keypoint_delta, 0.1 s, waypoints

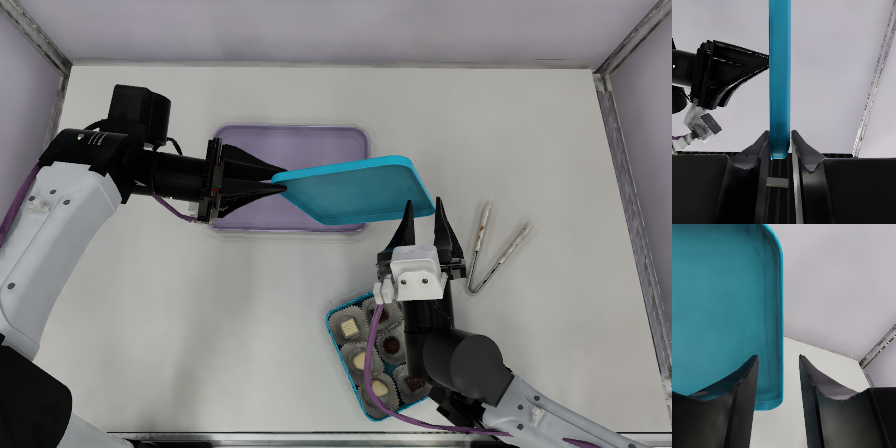R 112 507 190, -7 -20 98, 92 -40 -2, 32. L -75 505 224, 94 33 -3, 3 0 100, 15. Camera 760, 0 95 32, 100 0 0

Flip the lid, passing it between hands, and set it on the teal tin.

R524507456499498499499498500 L498502501500500484501499514
